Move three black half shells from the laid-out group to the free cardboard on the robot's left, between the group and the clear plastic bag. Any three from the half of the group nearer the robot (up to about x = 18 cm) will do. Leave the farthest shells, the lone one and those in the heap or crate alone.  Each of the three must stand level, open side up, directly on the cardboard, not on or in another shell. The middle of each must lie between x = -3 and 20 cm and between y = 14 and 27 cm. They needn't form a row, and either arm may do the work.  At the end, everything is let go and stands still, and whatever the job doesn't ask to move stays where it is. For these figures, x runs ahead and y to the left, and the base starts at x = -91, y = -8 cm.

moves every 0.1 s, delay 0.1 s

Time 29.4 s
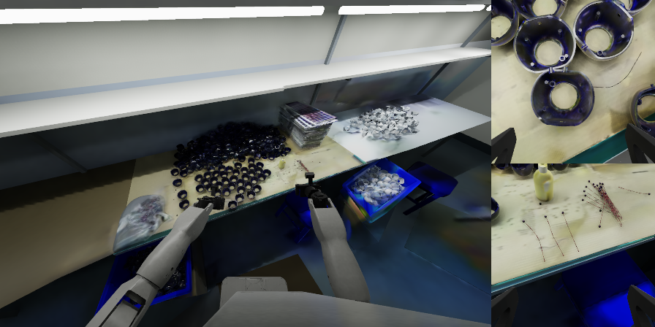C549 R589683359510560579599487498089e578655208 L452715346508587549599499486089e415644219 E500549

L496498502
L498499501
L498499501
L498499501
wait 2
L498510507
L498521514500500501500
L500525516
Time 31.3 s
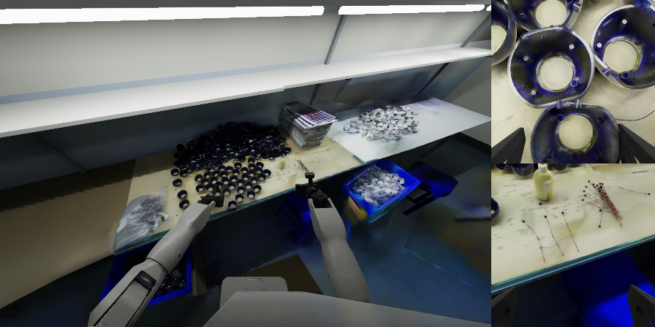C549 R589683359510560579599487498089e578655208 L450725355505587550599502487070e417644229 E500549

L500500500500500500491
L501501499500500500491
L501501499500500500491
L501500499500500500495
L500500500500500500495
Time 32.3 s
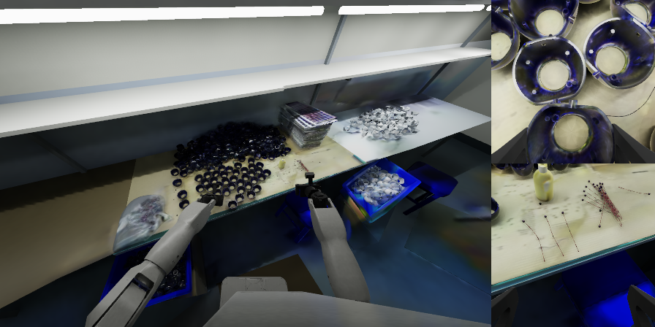C549 R589683359510560579599487498089e578655208 L450717354506586550599501486064e415643228 E500549

L494494497e487493500
L498501498
hold
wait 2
L491496496500501499500
L482493491501501498500
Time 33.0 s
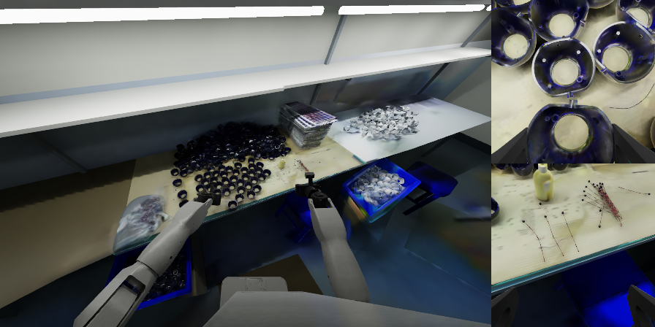C549 R589683359510560579599487498089e578655208 L448715353506587549599501486064e410641226 E500549

L469495486
L459500482
L462503480e467480487
L465502480e468479488
L463500482
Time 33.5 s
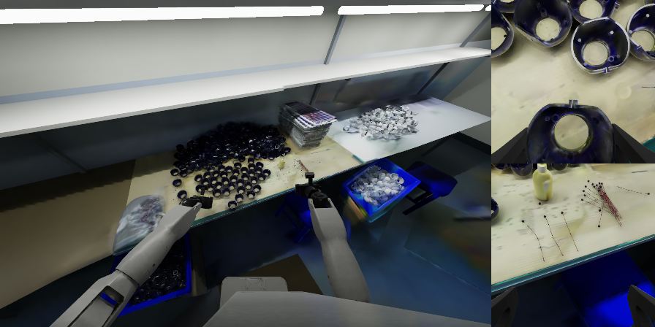C549 R589683359510560579599487498089e578655208 L435714346508586550599499486064e399634220 E500549

L461498484
L464501481
L465502479
L465502480
L464504481
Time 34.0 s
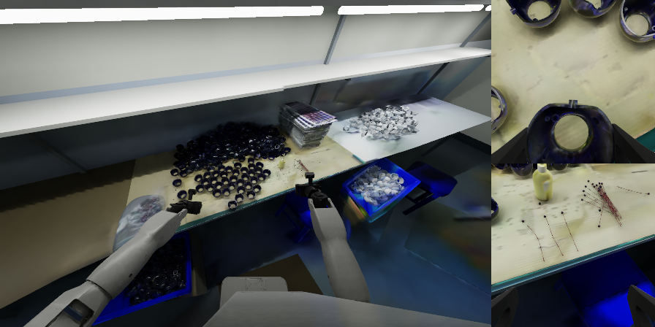C549 R589683359510560579599487498089e578655208 L419714339507586550599500486064e389627214 E500549

L465505482
L468507482e483483492
L477506487
L484509492
L491513495
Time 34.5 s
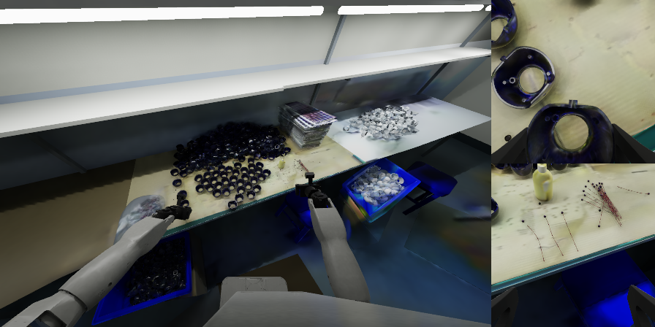C549 R589683359510560579599487498089e578655208 L404716333506586551599501486064e382620210 E500549

L495516495
L494514495
L496508498
L498506501
L499506502
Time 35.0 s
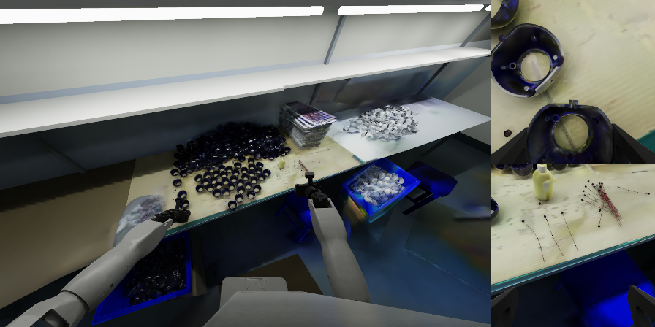C549 R589683359510560579599487498089e578655208 L402722330507586550599500486064e382621210 E500549

L501507501
L502507501
L501506501
L500505502
L500503502500500500526
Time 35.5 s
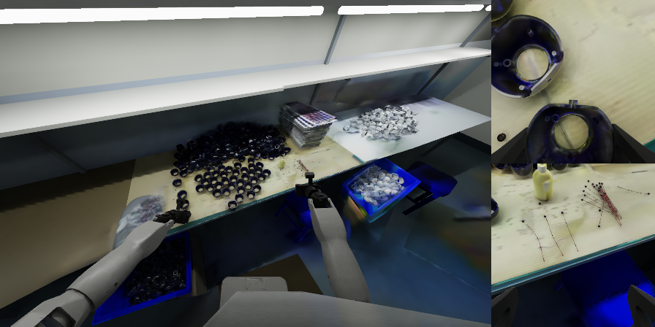C549 R589683359510560579599487498089e578655208 L403725330507586550599500486064e384623210 E500549

L500501502500500500526
L500500500500500500517
hold
hold
hold
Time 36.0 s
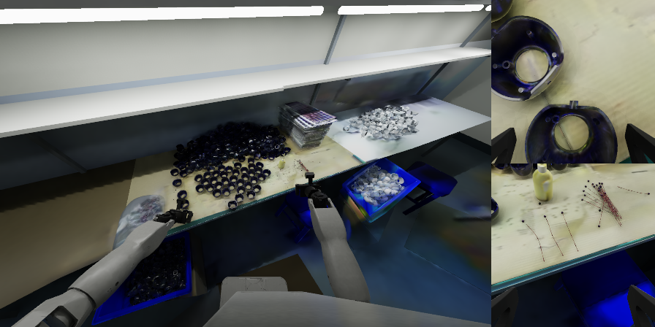C549 R589683359510560579599487498089e578655208 L403725331507586550599500486089e384622210 E500549

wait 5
L500495497
L500489494
L498478486
L494470480
L493459480
L495454483
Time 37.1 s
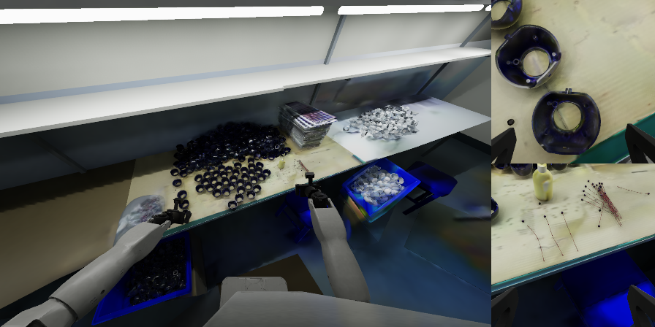C549 R589683359510560579599487498089e578655208 L402713326507586551599500487089e378615206 E500549

L497457490
L498464494
L499482496e495491494
L501496495e500500495
L503504495
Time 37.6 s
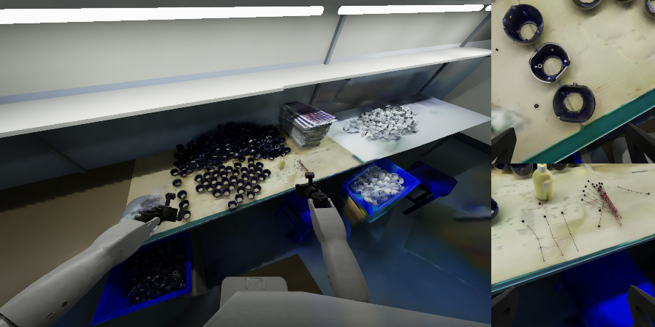C549 R589683359510560579599487498089e578655208 L401697325506585552599501486089e370605202 E500549

L502505495
L500502498
L500501499
hold
hold
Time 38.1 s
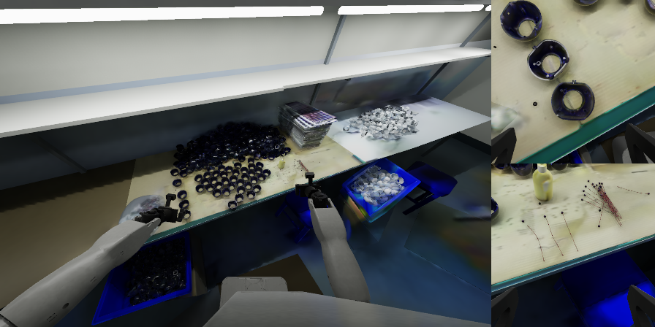C549 R589683359510560579599487498089e578655208 L401698324507586551599501486089e371606201 E500549

hold
hold
hold
hold
hold
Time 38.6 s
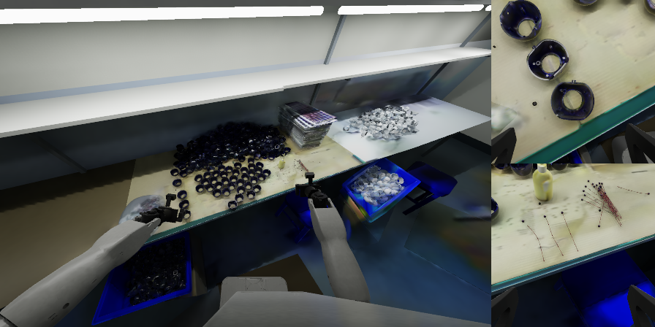C549 R589683359510560579599487498089e578655208 L401698324507586551599501486089e371606201 E500549

hold
hold
hold
hold
hold
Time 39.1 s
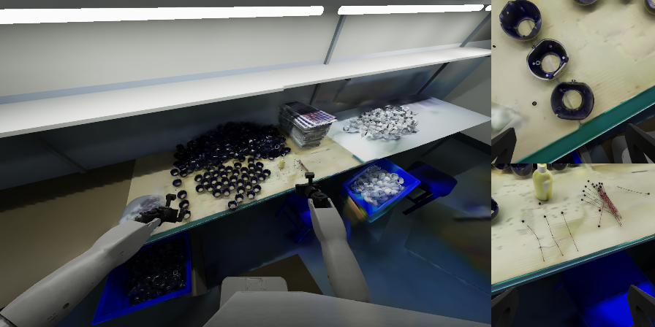C549 R589683359510560579599487498089e578655208 L401698324507586551599501486089e371606201 E500549

done
